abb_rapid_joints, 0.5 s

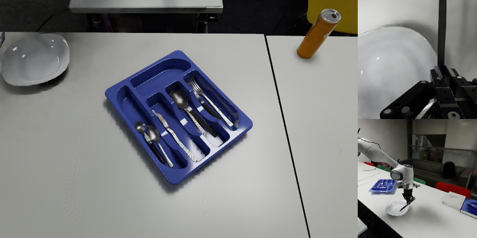R joints 1 46 -49 -104 43 129 112, 471 -435 98, -2 -2 -100, -1 -100 2, 10. Camera 937 108 610, -45 1 -89, 1 100 1
MoveAbsJ [1.4,46.0,-49.2,-103.9,43.4,128.9,112.5], vmax, fine, tool0;
g_MoveTo 9.8;

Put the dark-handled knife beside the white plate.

MoveAbsJ [-11.1,52.2,-45.7,-93.2,44.9,125.3,107.1], vmax, fine, tool0;
g_MoveTo 0.2;
